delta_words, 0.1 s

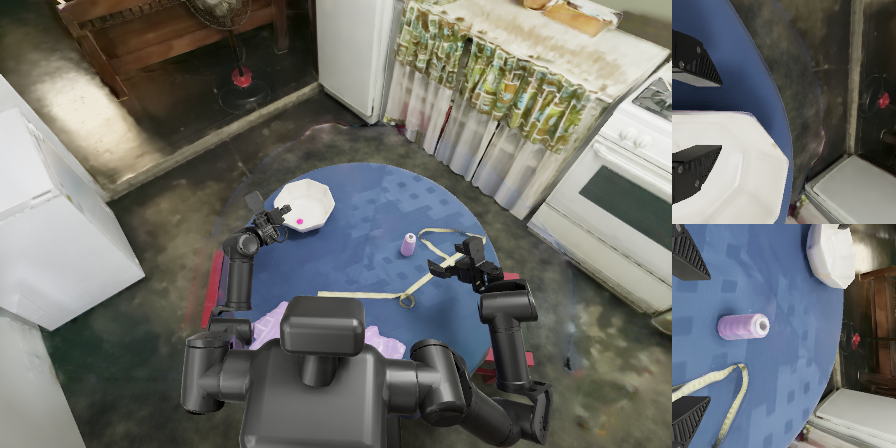R 336 1064 577, -39 62 68, 87 0 50, 108. L -237 1145 808, -1 71 70, 91 -29 30, 61. Camera 1214, -1 84 55, 100 1 0

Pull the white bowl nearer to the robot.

R right 0 L left 1 down 2 away 2 cw 1 close 41
